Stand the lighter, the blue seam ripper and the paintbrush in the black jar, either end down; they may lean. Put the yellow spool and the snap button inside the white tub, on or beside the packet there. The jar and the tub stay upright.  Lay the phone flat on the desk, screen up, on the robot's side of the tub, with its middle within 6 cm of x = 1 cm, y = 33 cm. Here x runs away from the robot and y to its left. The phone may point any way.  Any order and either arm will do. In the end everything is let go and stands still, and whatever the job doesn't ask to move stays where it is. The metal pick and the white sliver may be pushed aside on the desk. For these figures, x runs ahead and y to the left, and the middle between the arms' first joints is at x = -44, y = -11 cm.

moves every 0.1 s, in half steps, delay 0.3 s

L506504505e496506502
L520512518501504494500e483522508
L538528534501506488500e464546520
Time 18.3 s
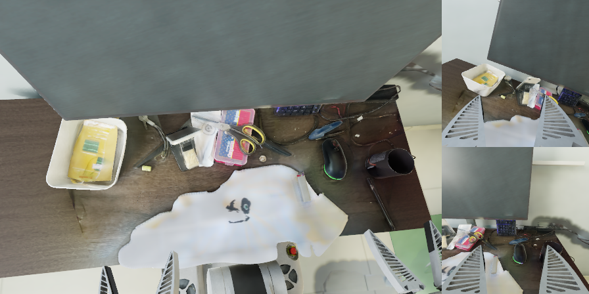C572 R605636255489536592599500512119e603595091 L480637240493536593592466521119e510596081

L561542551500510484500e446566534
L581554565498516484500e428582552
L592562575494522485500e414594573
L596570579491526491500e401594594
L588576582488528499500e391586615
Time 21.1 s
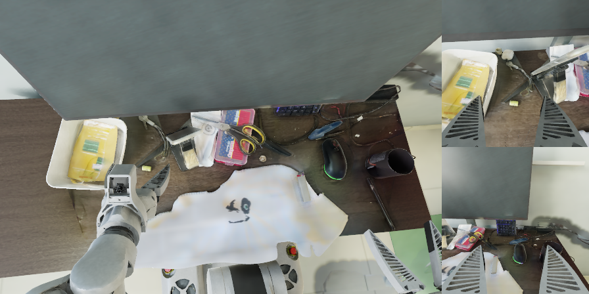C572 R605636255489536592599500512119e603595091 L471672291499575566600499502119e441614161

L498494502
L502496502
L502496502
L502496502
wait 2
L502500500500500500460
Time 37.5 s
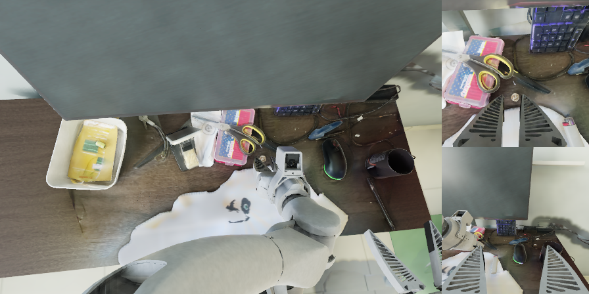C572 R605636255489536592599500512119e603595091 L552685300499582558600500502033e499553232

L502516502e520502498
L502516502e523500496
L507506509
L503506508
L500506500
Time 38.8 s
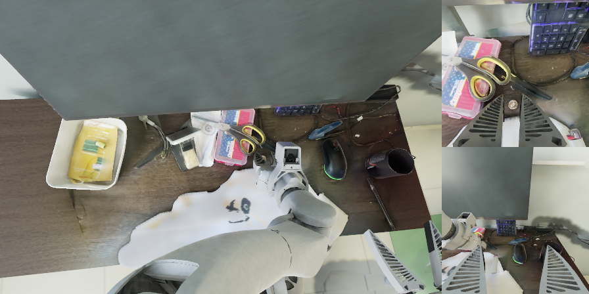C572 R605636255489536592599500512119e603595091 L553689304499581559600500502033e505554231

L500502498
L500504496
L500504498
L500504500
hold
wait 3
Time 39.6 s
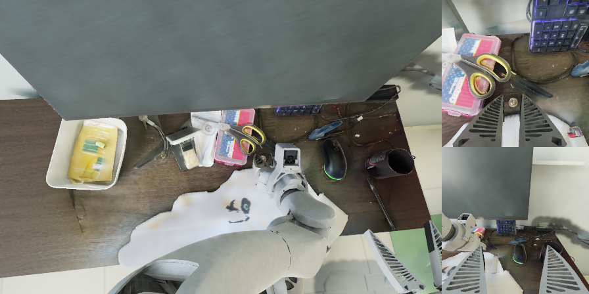C572 R605636255489536592599500512119e603595091 L553690303499581558600500502033e505554231

L502500504
L502502504
hold
hold
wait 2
L500500500500500500495
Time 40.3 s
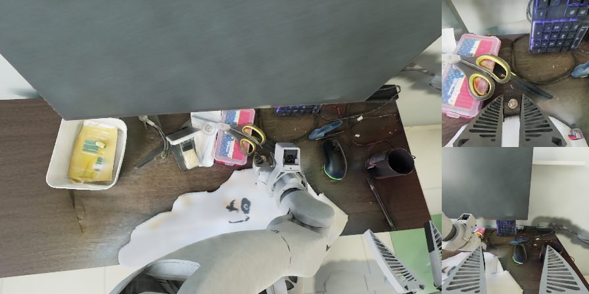C572 R605636255489536592599500512119e603595091 L553690304499581558600500502033e505555231

L500500500500500500495
L502500500500500500492
L502500500500500500492
L500500500500500500492
L500500500500500500492
L500500500500500500492
L500500500500500500494
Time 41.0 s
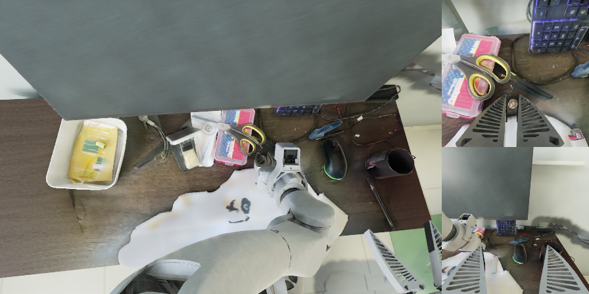C572 R605636255489536592599500512119e603595091 L553690304499581558600500502020e505555231

L500500500500500500495
L500500500500500500495
L500500500500500500495
L500500500500500500506
hold
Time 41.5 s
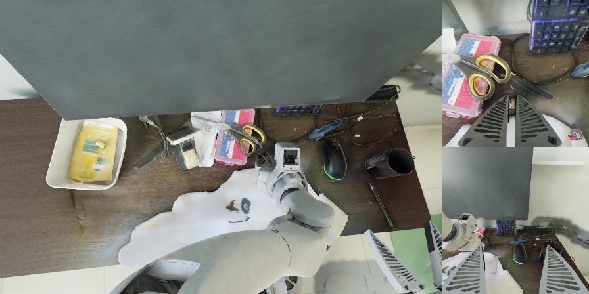C572 R605636255489536592599500512119e603595091 L553690304499581558600500502012e505555231

hold
hold
L500476486
L501454472
L498426464
L495412457502496500500
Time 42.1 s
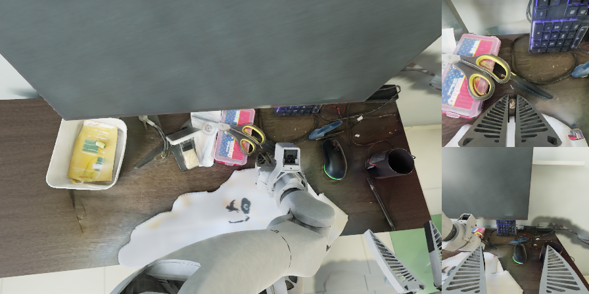C572 R605636255489536592599500512119e603595091 L553690303499581558600500502012e505553231

L476412459502494500500
L460422459502494500500
L443442470
L434460479500496500500e468442484
L453476493e487458489
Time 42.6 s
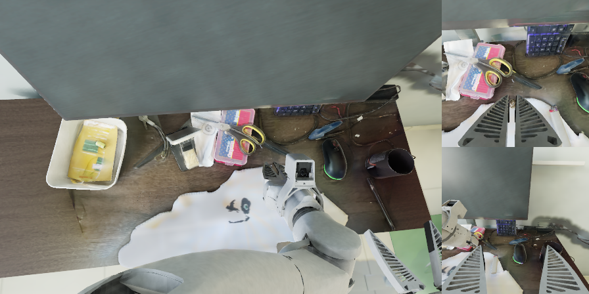C572 R605636255489536592599500512119e603595091 L552673292499581558600500503012e499540230

L460476498
L443480488502496500500
L431478486
L433476487
L433476489500496498500
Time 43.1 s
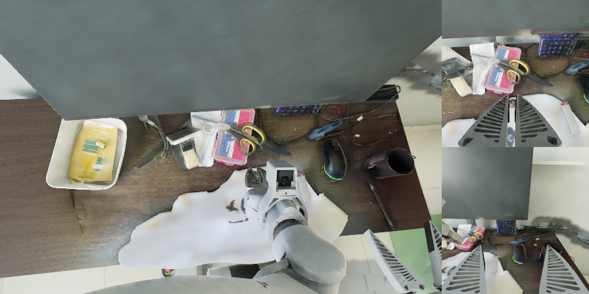C572 R605636255489536592599500512119e603595091 L538666287497581558600500505012e491529227

L433476489
L430478492
L432480493502498500500e467466474
L432480497e469468474
L433478503502496498500
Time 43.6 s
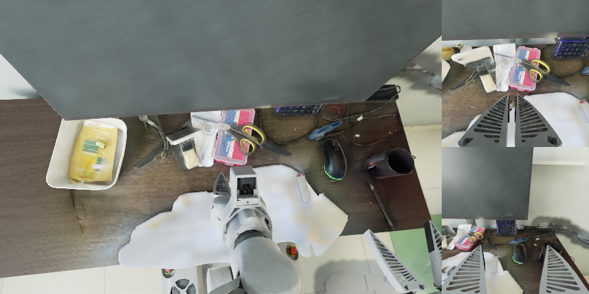C572 R605636255489536592599500512119e603595091 L521662283496582558600500507012e480522223

L433482505
L433484505
L433486509
L432486513e437496465
L432488519502496500500e432504462
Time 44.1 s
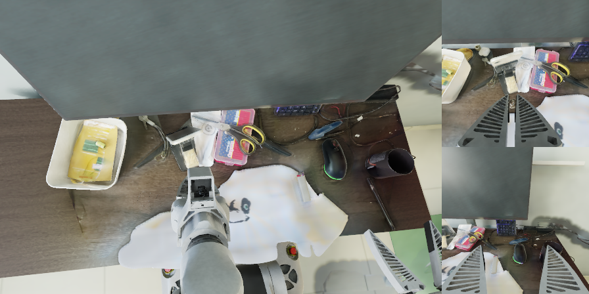C572 R605636255489536592599500512119e603595091 L502659282495581558600500509012e470516216

L426492518500494500500
L425494522
L430492529e446510464
L432492531502496500500e438520461
L427498526500494498500
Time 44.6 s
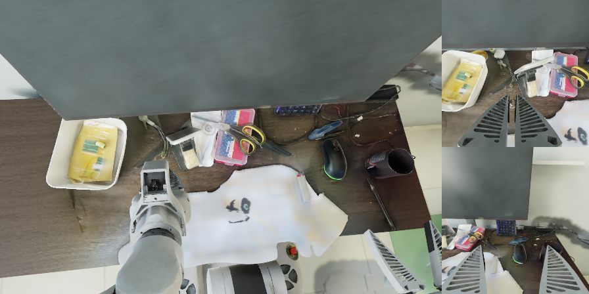C572 R605636255489536592599500512119e603595091 L485658284494582557600500510012e457515209

L428498528
L430498533e457524469
L432496533502498500500e451534466
L427506524
L433506527
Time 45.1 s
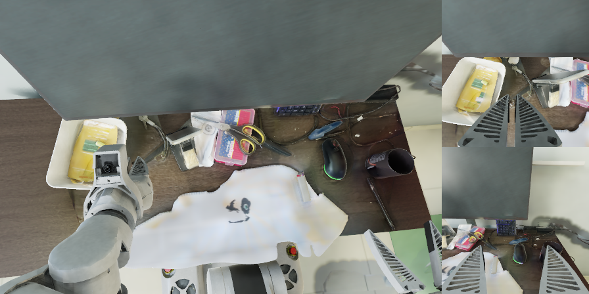C572 R605636255489536592599500512119e603595091 L468657291494581558599500510012e447518201

L430504529500496502500e470532481
L432506529e464542478
L425518520
L445536522
L462546532e497546526
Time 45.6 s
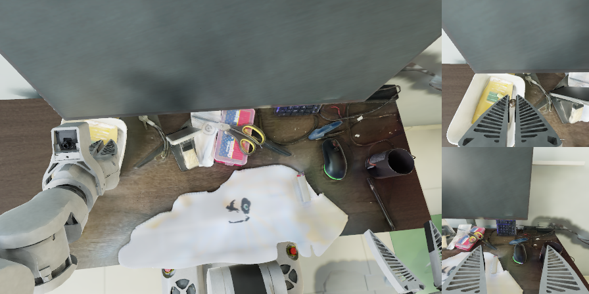C572 R605636255489536592599500512119e603595091 L452656300493580559599500511012e439524197

L481556528e499554528
L485568508
L493558505
L497528510
L499520510
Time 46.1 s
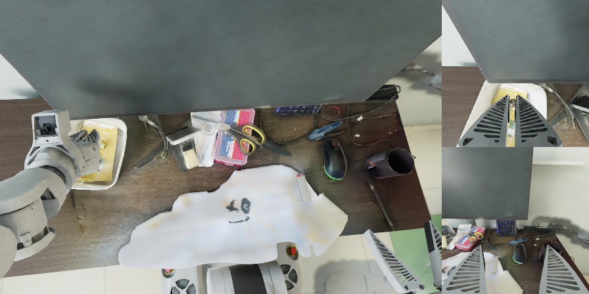C572 R605636255489536592599500512119e603595091 L442665308493581559599500513012e437533200

L499518512
L499520510
L499516510
L501512510
L501510508
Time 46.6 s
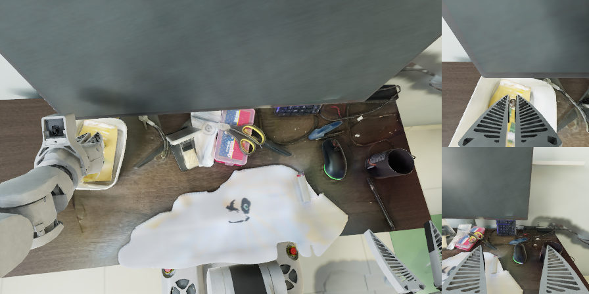C572 R605636255489536592599500512119e603595091 L441672309492581558599500512012e439538205

L501510508
L499510508
L499508508
L499504506
L502500504
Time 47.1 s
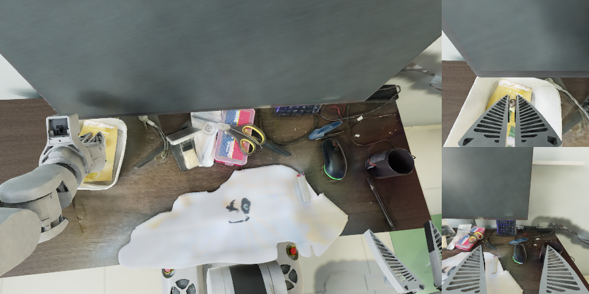C572 R605636255489536592599500512119e603595091 L441676311492581558599501512012e441541208

L502498504
L502496504
L500496504e494504495
L500496504e494504495
L494504495
L496502498
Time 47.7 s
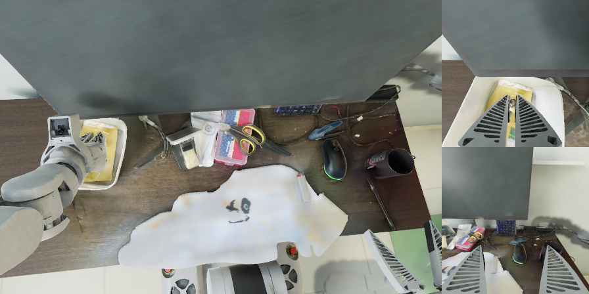C572 R605636255489536592599500512119e603595091 L442677312493581558599500512012e442542208

hold
hold
hold
hold
hold
L500500500500500500515
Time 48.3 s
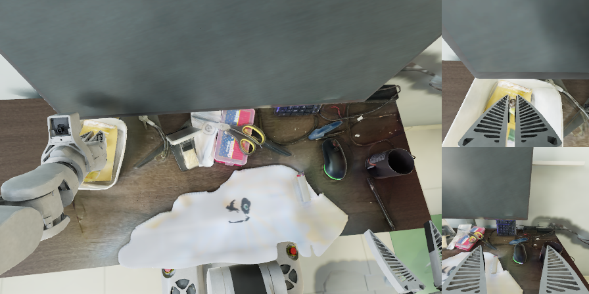C572 R605636255489536592599500512119e603595091 L441677312492581558599500513012e441542208

L500500500500500500515
L500500500500500500509
hold
hold
hold
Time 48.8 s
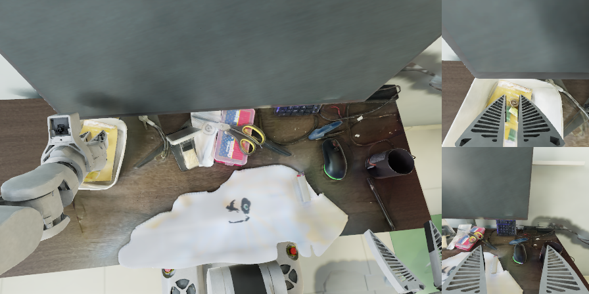C572 R605636255489536592599500512119e603595091 L441677312492581558599500513025e441542208

L502468484
L503436468
L505416468
L505410470
L489414469502506498500e457474413
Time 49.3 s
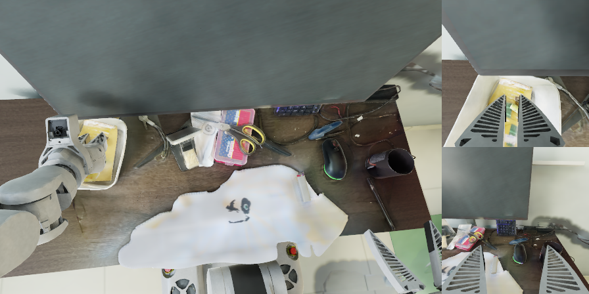C572 R605636255489536592599500512119e603595091 L441674309492582557599501513025e439540204

L477418469502512498500e454486404
L460432463502514496500
L454436465502518496500
L449434468502520496500
L445430472502520496500
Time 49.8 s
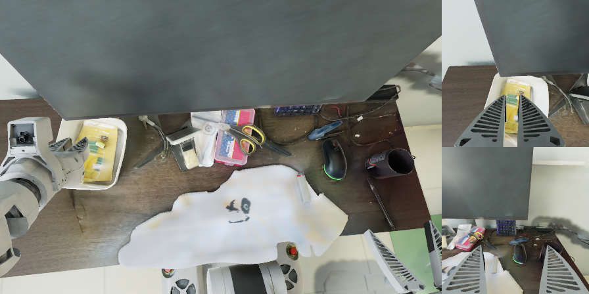C572 R605636255489536592599500512119e603595091 L437656299495582558600501506025e430533186

L467452488502510496500
L492474503
L502494502
hold
hold
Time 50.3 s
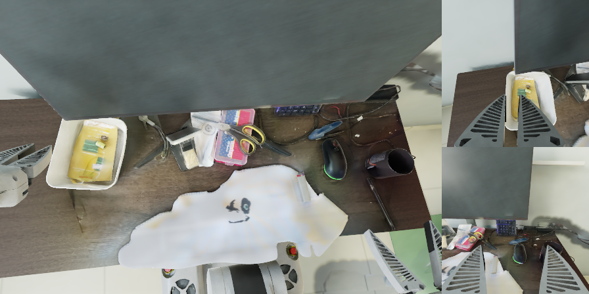C572 R605636255489536592599500512119e603595091 L427644292505581558600500492025e425533170

hold
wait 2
R493512505498500502500e505512507
R476542519495500508500e516540522
R448582537491498513500e531574546
R424610550485494510500e542600571
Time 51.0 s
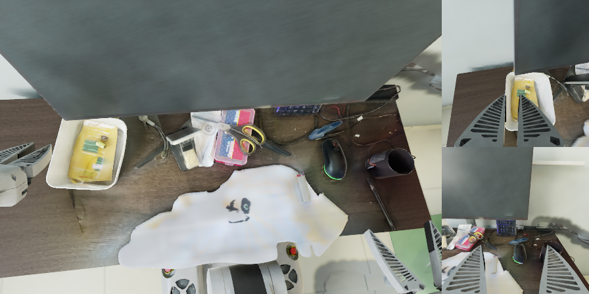C572 R605636255489537592599500512119e604597092 L427643292505581558600499492025e425533169

R413620559482490502500e550612594
R417618563483486494500e552606610
R437604559485486488500e548590612
R462578550488488485500e538566597
R480546534493492487500e525540567
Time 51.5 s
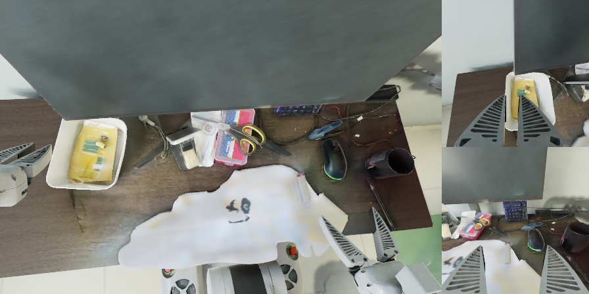C572 R589662264483548586599508515119e612614106 L427643292505581558600499492025e425533169

R492516519499496494500e511518531
R497504506
hold
hold
hold
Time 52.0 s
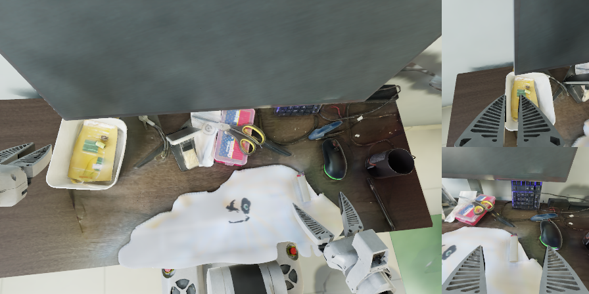C572 R582676272482556581598500521119e619627123 L427643292505581558600499492025e425533169

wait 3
R498508502500500500460
R497514506500502500460
R495516508500502500460
R501514510500502500466
R503518512502502500476
R500518514
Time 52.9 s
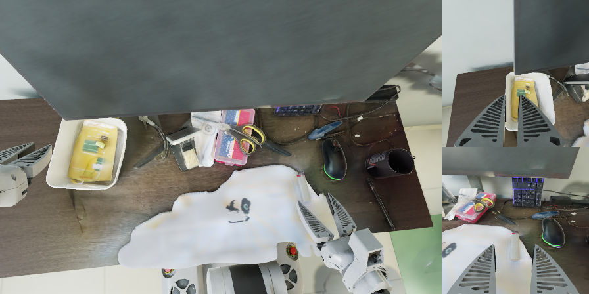C572 R581679272482557580598501522070e618627123 L427643292505581558600499492025e425533169

R499512510
R499508508
R499508508
R499508508
R499506508
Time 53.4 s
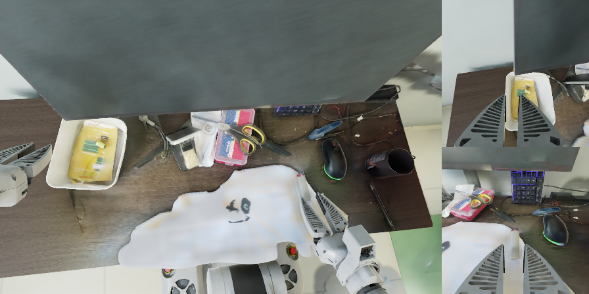C572 R581684274482557581598501521039e618628125 L427643292505581558600499492025e425533169

R499506508
R499506508
R499506508
R501504506
R502500502
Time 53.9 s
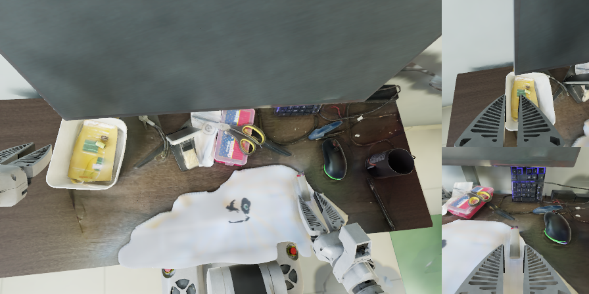C572 R581687275482557581598501521039e617629126 L427643292505581558600499492025e425533169

hold
hold
hold
R500498502500500498461
R500498502500500500461
R500498500500500500482
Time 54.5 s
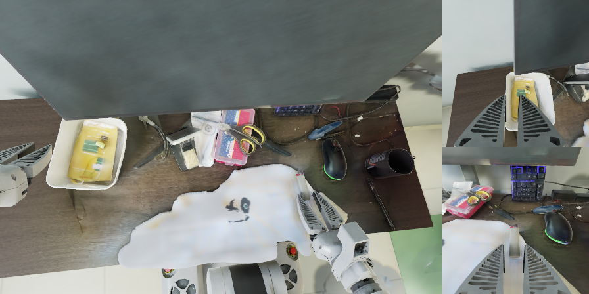C572 R581687276482556581598501521039e617629126 L427643292505581558600499492025e425533169

R500498500500500500483
R502500500500500500483
hold
hold
hold
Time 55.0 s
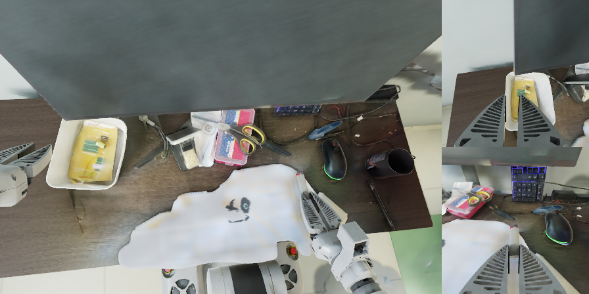C572 R581687276482556581598501521019e618629127 L427643292505581558600499492025e425533169

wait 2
R500472500500498498504
R500442500500496496500
R500424500504486486500
R500418502505476476500
R504426504505472472500
R509436509507472471500
R515450510507470471500
R521458512505470470500
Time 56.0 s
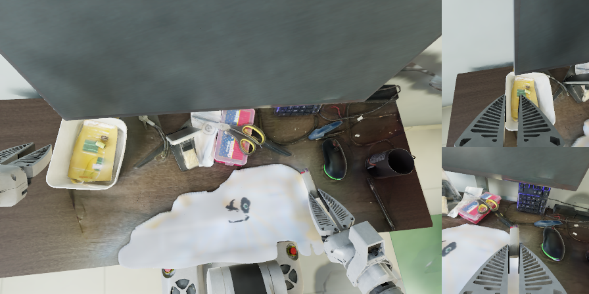C572 R581672276479557579594490532019e625629131 L427643292505581558600499492025e425533169

R523468513505472470500
R521472512505472470500
R523478511505470470500
R525480513505470470500
R525482511505470470500
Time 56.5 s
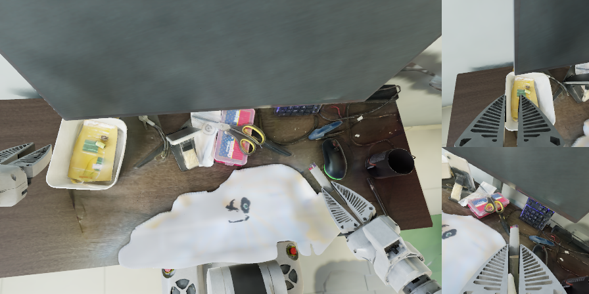C572 R585662278474560576577466553019e645625144 L427643292505581558600499492025e425533169

R527484511505472470500
R525486509505470470500
R525486509505470470500e557420528
R524490505503470470500
R522492502503470470500
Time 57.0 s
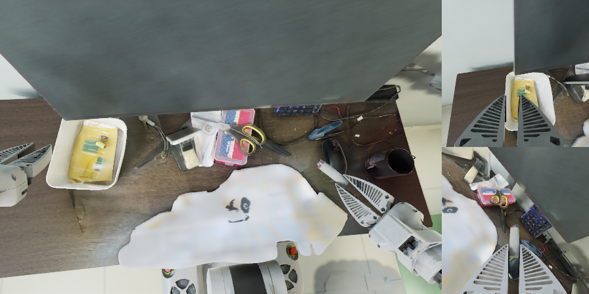C572 R591656281470563572550447568019e664610155 L427643292505581558600499492025e425533169

R522494502503470470500
R522498502501470472500
R524498503501472472500e508478505
R526496503503472472500e504488502
R525488509503472472500
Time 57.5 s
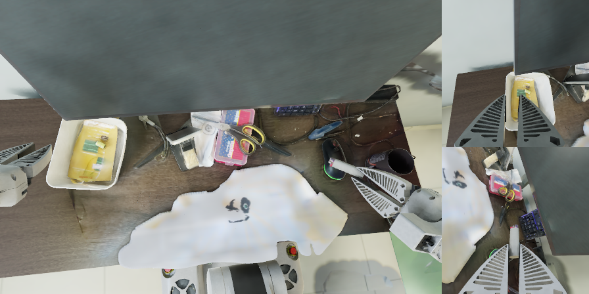C572 R598650285469568567516434574019e674594160 L427643292505581558600499492025e425533169

R525494507503472472500
R525494509503470472500e501496508
R527496507503470472500e499502510
R529486515505472474500
R530486515505472472500
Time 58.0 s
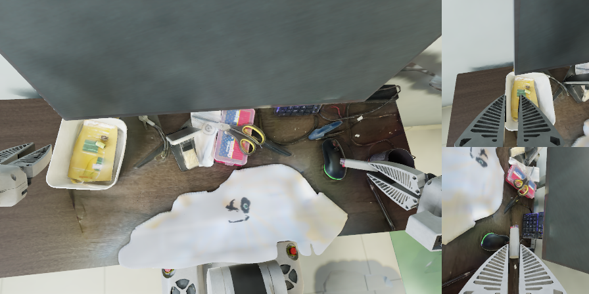C572 R605648287471573561480433571019e676588162 L427643292505581558600499492025e425533169

R530490515505470472500
R529494513505470472500e500498522
R533496514505472472500e497500524
R530488517505472472500
R534492516505472472500
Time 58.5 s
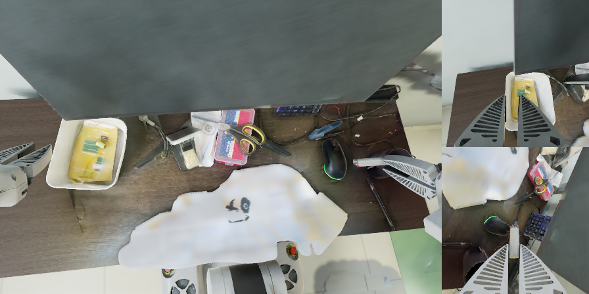C572 R613646290475578557447439559019e676586166 L427643292505581558600499492025e425533169

R534492518505470470500
R534496518505470472500
R534496520505470472500e497496528
R536500518505472472500e497498528
R537484528509472473500
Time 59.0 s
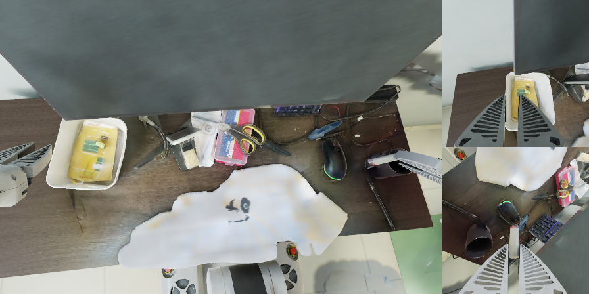C572 R622645293481582554421454540019e676583172 L427643292505581558600499492025e425533169

R536494522505470472500
R537504514503470472500
R521502508502482484500e498500516
R515502508502486486500
R522488521506482483500
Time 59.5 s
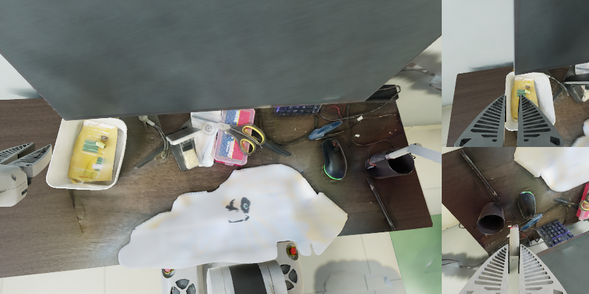C572 R632645298488583554404476516019e676579178 L427643292505581558600499492025e425533169

R523494515504482484500
R511490509503490492500
R509494507503492492500
R511502505501490490500e497514510
R508504503501490492500e495520511
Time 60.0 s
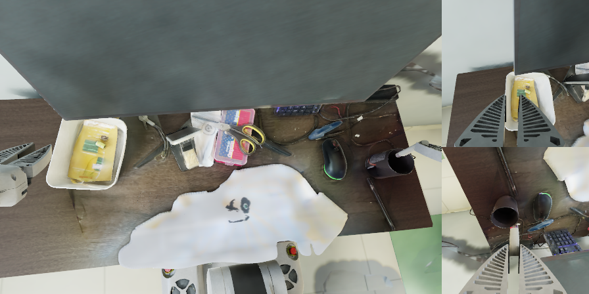C572 R637646300491584554401489502019e676578182 L427643292505581558600499492025e425533169

R504484515505492494500
R505494507503492494500
R508502503501492494500e495520510
R508504503499492494500e491528513
R501494506
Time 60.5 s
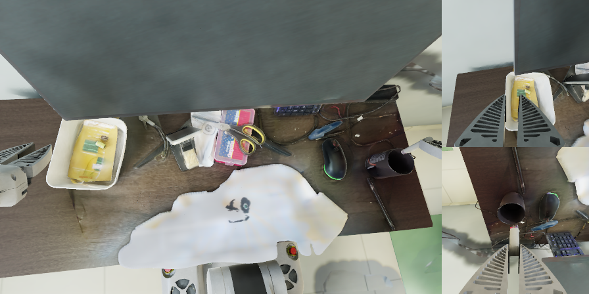C572 R640646301493583555400496494019e675580184 L427643292505581558600499492025e425533169

R501488508
Re496512502
Re496512500
hold
R502504498
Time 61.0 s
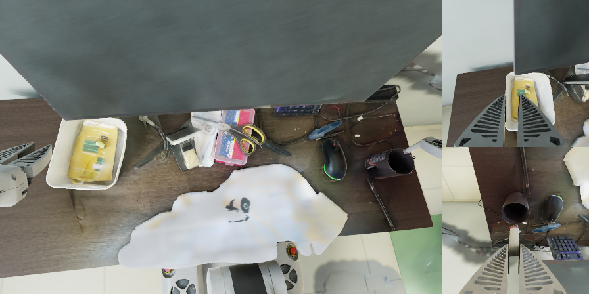C572 R641646302494584555401499490019e674583185 L427643292505581558600499492025e425533169

hold
hold
hold
hold
hold
R500514498
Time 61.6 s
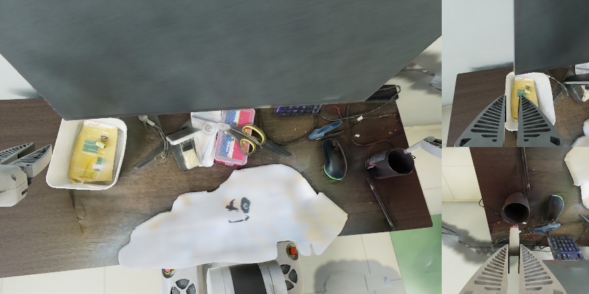C572 R641646302494584555401500490019e674585186 L427643292505581558600499492025e425533169

R500530496
R497538494e485550492
R495536493e483552492
R492540495
R495546493
R493550491
R493544493
